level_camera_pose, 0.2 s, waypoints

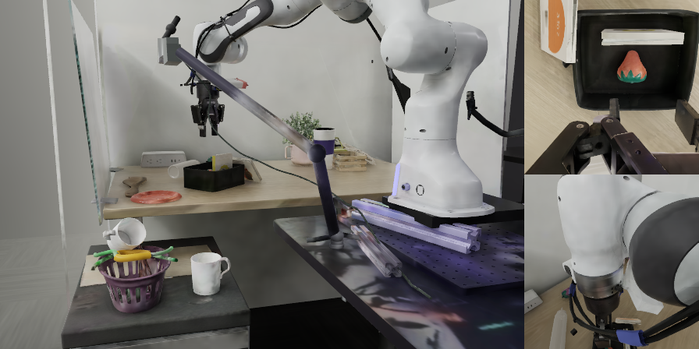R -174 132 1490, 1 100 0, -57 0 -82, 54. Camera 306, 0 18 98, 100 0 0
R456533622501600500443500418054

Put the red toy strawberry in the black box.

R456533623501600500443500418055
